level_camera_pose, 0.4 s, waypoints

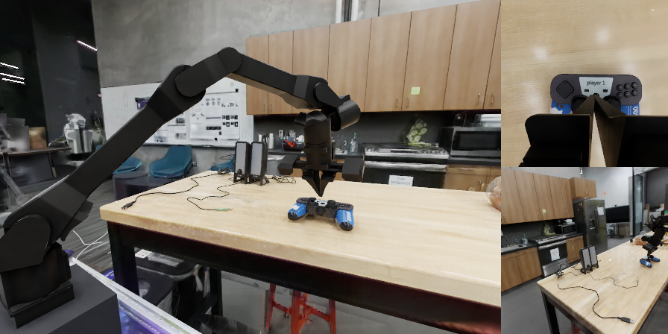R 171 170 563, 18 93 32, 87 0 -49, 0. Camera 242, 0 18 98, 100 1 0
R543542391518593532587500451000

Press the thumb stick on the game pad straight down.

R539541391519593532587500451000
